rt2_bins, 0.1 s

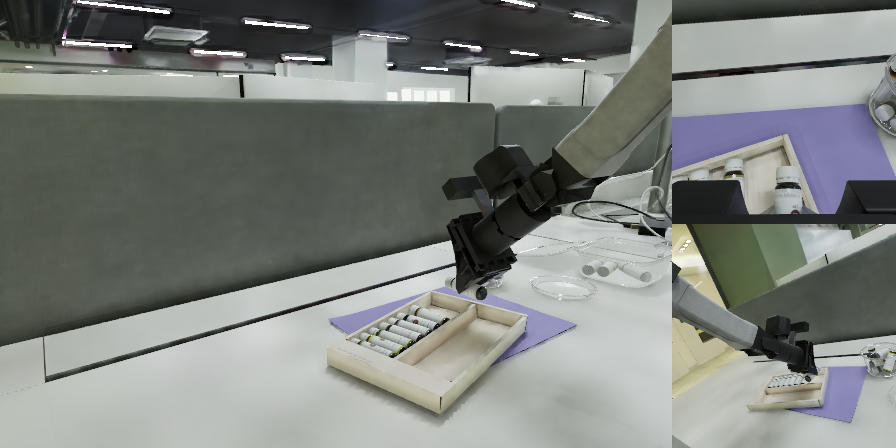R 500 -37 68, 76 -10 -64, -12 -99 0, 20. Camera 56 535 330, 80 -56 -21, -57 -82 -3

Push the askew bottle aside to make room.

0 128 128 126 128 128 134 231
